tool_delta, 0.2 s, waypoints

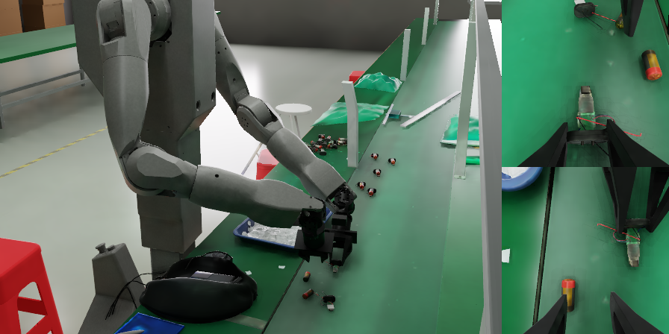R 184 809 1451, 12 88 46, 97 -1 -25, 36. L 256 851 1515, -20 54 -82, -97 0 24, 32. Base. Camera 876, 0 34 94, 100 0 0

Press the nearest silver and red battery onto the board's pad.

R492478524498476502501 L494504505499500500468
